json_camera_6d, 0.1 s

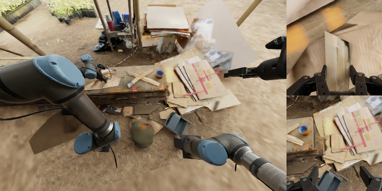R 462 -99 410, 5 -5 100, 100 5 -4, 88. L -444 -156 904, 3 42 91, 94 29 -16, 51. Camera 770, -2 -42 -91
{"right": {"position": [0.462, -0.099, 0.410], "rotation": [0.047, -0.997, -0.056, 0.998, 0.050, -0.043], "gripper": 0.088}, "left": {"position": [-0.444, -0.156, 0.904], "rotation": [0.331, -0.859, 0.391, 0.943, 0.290, -0.162], "gripper": 0.051}}

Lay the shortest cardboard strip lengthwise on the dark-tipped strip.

{"right": {"position": [0.462, -0.099, 0.410], "rotation": [0.047, -0.997, -0.056, 0.998, 0.050, -0.043], "gripper": 0.088}, "left": {"position": [-0.445, -0.163, 0.891], "rotation": [0.331, -0.859, 0.390, 0.943, 0.291, -0.160], "gripper": 0.011}}
